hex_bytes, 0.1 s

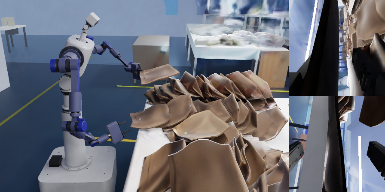R -136 931 1874, 81 -23 54, -32 -94 9, 67. L -12 647 2393, 58 -9 -81, 16 99 0, 30. Base. Camera 923, 0 34 94, 100 0 0

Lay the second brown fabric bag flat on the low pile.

8008078297F77FD7FF2B4800800800800800800FFF800800800
